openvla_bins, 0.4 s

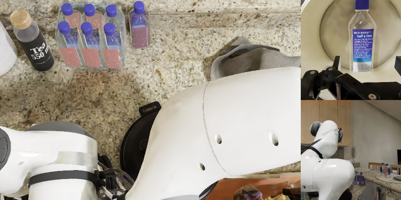R -217 196 783, 0 38 93, -93 34 -14, 88. Camera 967, 0 -42 -91

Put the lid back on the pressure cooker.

164 99 104 128 127 127 255
